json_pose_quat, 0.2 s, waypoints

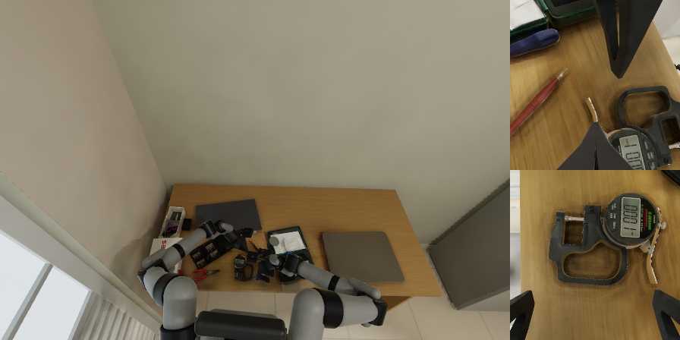R 329 -18 66, 2 57 -82, 100 0 2, 89. L 408 35 64, -34 -66 -68, -94 24 24, 0. Camera -97 -23 1209, 67 4 -75, 9 -100 2
{"right": {"position": [0.329, -0.018, 0.066], "rotation": [0.205, -0.672, -0.676, -0.221], "gripper": 0.089}, "left": {"position": [0.408, 0.035, 0.064], "rotation": [0.372, 0.598, -0.693, 0.151], "gripper": 0.000}}

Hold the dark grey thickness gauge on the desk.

{"right": {"position": [0.324, -0.015, 0.060], "rotation": [0.206, -0.674, -0.676, -0.214]}, "left": {"position": [0.409, 0.035, 0.059], "rotation": [0.373, 0.598, -0.693, 0.152]}}
